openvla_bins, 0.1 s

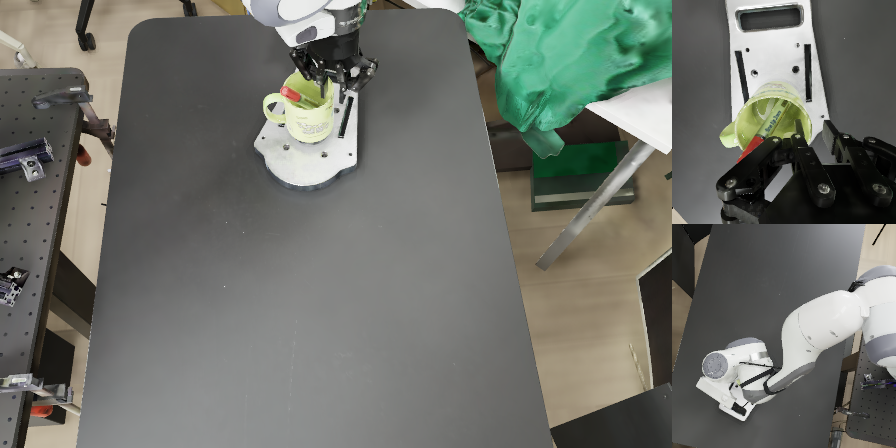R -4 -216 965, -1 44 90, 95 27 -12, 27. Camera 910, 1 -44 -90

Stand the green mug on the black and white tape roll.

128 120 111 128 129 128 195
